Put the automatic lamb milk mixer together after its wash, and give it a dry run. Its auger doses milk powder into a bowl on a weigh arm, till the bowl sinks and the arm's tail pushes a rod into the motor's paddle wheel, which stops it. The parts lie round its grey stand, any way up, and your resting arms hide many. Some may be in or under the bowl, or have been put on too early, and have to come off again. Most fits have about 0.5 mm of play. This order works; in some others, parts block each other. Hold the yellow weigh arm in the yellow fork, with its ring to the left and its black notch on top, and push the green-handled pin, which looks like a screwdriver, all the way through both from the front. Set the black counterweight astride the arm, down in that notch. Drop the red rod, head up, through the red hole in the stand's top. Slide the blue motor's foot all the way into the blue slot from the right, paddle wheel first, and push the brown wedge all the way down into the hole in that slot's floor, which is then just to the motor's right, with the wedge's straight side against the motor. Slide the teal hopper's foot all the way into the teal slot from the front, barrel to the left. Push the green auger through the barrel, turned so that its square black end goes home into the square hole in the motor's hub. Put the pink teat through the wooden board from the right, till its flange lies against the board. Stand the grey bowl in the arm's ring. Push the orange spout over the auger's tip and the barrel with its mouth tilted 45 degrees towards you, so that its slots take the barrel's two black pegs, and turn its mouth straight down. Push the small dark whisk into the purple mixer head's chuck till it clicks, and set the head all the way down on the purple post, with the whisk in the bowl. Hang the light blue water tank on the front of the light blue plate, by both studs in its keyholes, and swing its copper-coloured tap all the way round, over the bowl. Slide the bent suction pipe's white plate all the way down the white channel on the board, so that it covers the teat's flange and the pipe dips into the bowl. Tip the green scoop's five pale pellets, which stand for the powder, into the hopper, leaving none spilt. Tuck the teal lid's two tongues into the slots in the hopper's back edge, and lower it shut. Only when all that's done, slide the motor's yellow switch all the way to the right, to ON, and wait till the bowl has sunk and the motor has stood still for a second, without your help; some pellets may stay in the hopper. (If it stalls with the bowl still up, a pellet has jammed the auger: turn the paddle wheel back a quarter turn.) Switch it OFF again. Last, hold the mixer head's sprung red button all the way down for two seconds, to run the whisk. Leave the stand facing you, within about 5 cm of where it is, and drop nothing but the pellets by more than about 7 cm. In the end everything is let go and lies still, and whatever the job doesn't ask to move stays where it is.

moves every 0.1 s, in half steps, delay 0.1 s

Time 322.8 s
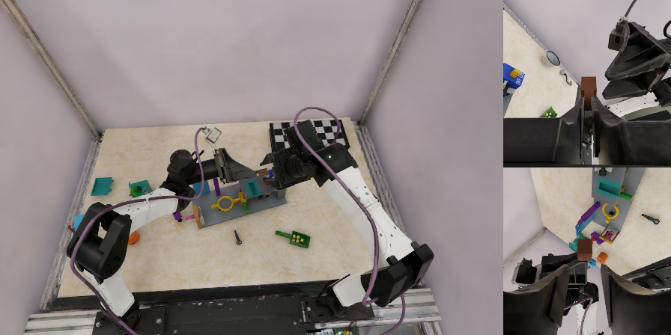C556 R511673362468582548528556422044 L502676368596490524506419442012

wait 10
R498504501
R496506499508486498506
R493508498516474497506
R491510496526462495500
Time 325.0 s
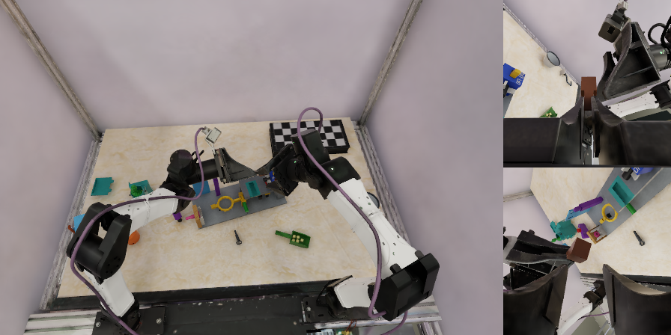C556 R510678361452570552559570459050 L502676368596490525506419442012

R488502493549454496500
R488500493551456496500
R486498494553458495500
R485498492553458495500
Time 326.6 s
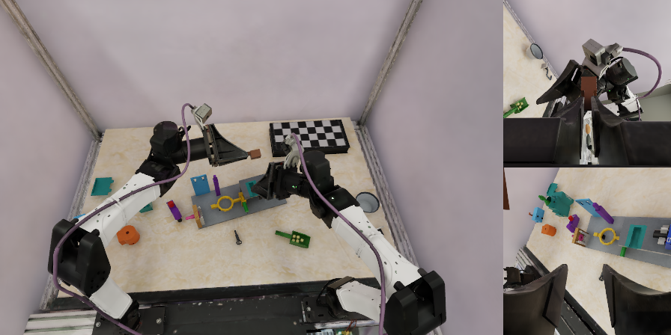C556 R507684359425539553566553553050 L496654368597499525508407465012

R485498486559470495500 L453502468441512511490
R486496487561470495500 L453534466438512510490
R486494487561470495500 L454556464436514510490
R484492488559472495500 L458576462442514509490
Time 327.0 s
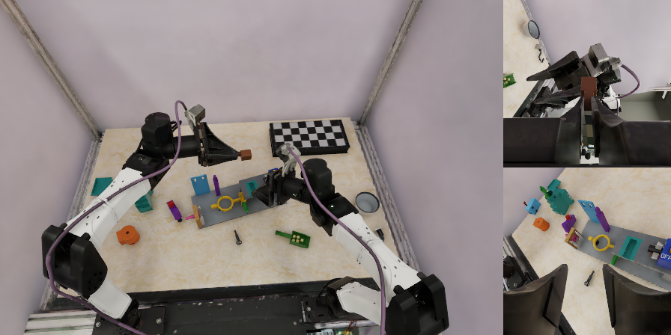C556 R506686359421531552561536571050 L490654366597509522512401489012

R484494488557474496500 L460592462446514508490
R486494487549478498500 L468594463452512506490
R485494484549478498500 L471594465457512504490
R484492482549478498500 L474592468461512503490
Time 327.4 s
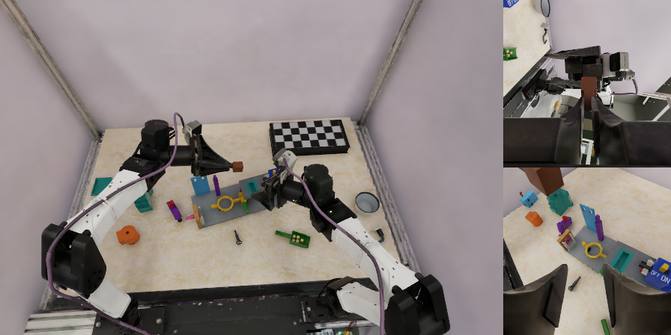C556 R506687359417524550554517582050 L484665364597518517516402512012

R484492482544480500500 L477580471469510501490
R485492484544482500500 L480582475471510500490
R487494483542482500500 L483582478473510500490
R486496481539484499500 L484580480475510499490
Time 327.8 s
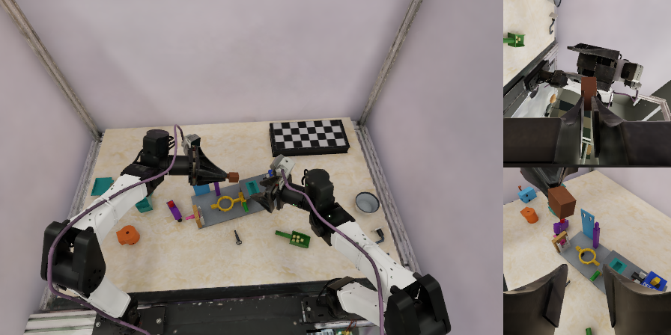C556 R505687359414517548548501587050 L481674362597521514518404523012

R488496481533486499500 L487570483479510500490
R486494481539484499500 L489552484485510498490
R486498481548482499500 L494534485491510496490
R486502479555480496500 L493528483493510498490
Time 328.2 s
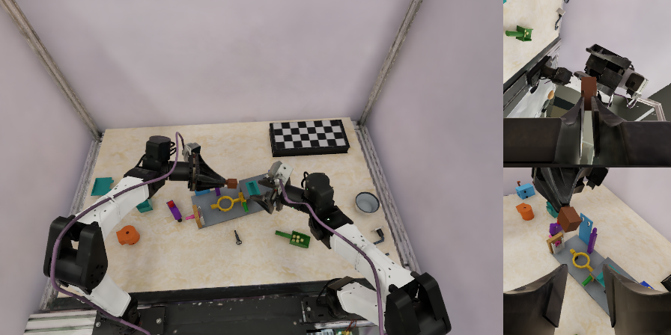C556 R504686359412512545544486589050 L480681362596523512519407530012

R484502480559480495500 L495526483493508498490
R482498480562480497500 L494528485493508498490
R482500482562480497500 L494528485493508498490
R482502482562482497500 L494524487493508498490
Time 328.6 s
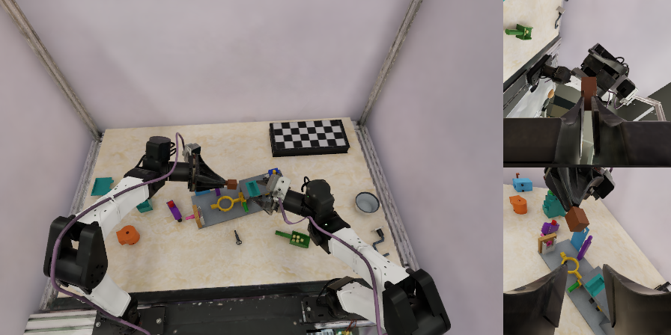C556 R502687359409504541536463585050 L480682361597523511519407531012

R482500480562482497500 L497516490496506499490
R484496480564484498500 L500506494
R484494480564484498500 L500500494
R484494480564486498500
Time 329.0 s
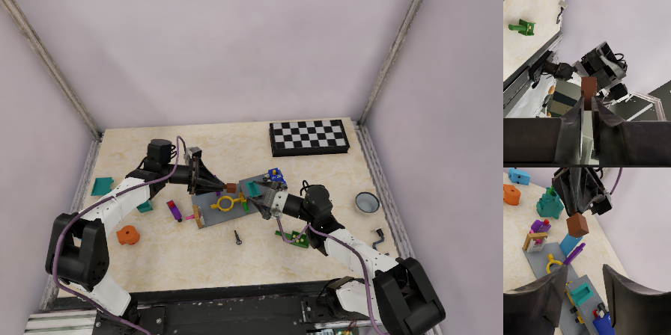C556 R500687359406498535529440575050 L479684360597522508519407532012

R484494480564486498500
R483494478564486498500
R485494477565488500500
R485494477565488500500
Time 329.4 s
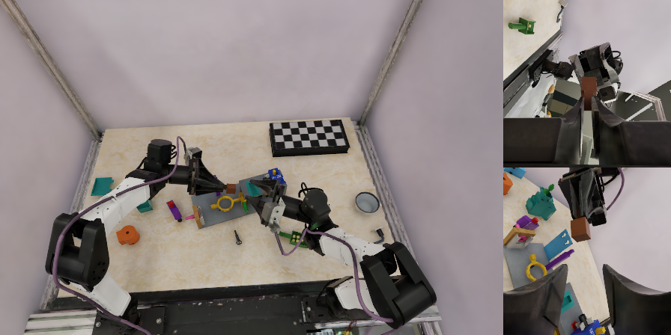C556 R498686359404492528524421557050 L479684359597523507519407532012

R486492475565490500500
R490490474548492500500
R494490473532494503500
R497492474518494503500
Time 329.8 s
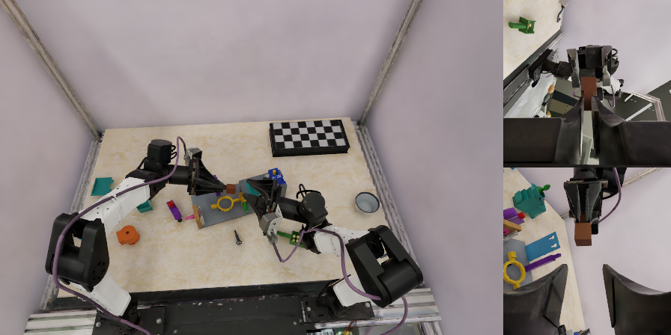C556 R496685359403487522521409535050 L479684359597523507519407533012

R498502478507496502500
R498512480
R498514480
R499514484
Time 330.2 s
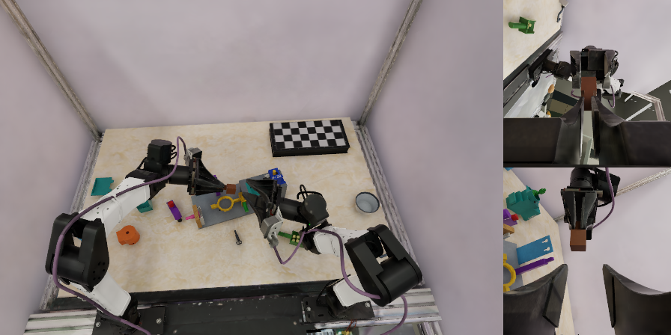C556 R496683358403484519521407529050 L479684359597523507519407533012

R500508492
hold
hold
hold
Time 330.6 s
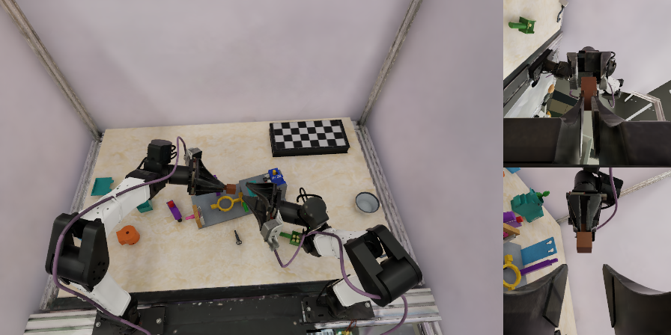C556 R496684356403484518521407530050 L479684359597523507519407533012

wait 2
R488500501
R473496502
R468494505
R467492514496504501500
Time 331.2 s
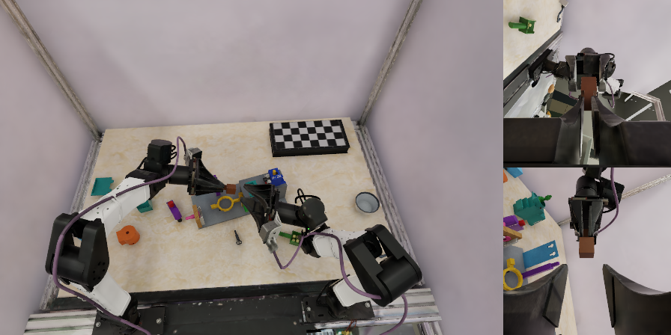C556 R494685354403484516520407531050 L479684359597523507519407533012

R472486525498506501500
R475482528501508502500
R483482526502508501500
R485484525502508501500
